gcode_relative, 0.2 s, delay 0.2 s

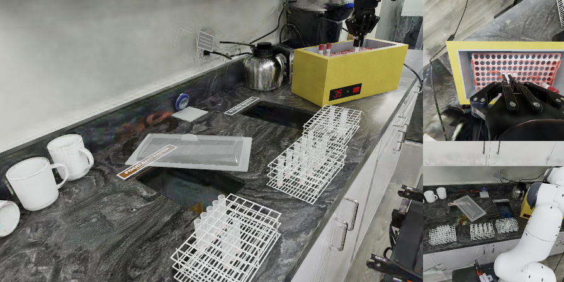R 544 -424 177, 0 0 -100, 37 93 0, 12. Camera 105 671 414, 66 -57 -49, -68 -73 -7

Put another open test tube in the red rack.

G91 G1 X0.3 Y0.5 Z-5.4 A0.0 B0.0 C0.0 S0.0
